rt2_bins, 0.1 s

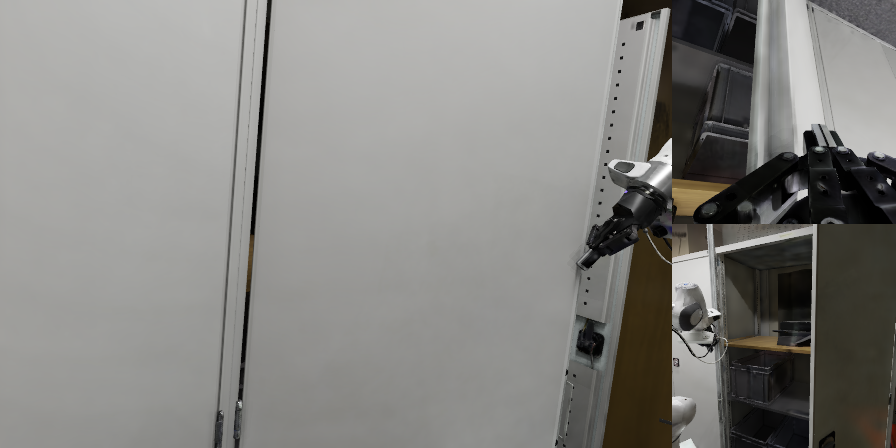R 238 106 544, 37 46 -81, -77 64 1, 0. Camera -147 963 652, 81 -58 -9, -57 -81 9

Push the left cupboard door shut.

0 141 125 128 130 127 122 255
